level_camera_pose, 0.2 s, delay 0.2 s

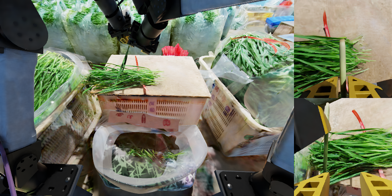R -35 182 480, -33 63 70, 88 47 -1, 31. L -77 186 561, 34 85 41, 94 -33 -8, 7. Camera 404, 0 69 72, 100 0 0
R491545370467563570588547499031 L481547390534585541594467492007

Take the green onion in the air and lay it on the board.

R489540372465556575586551502030 L482545391533584543594466495004
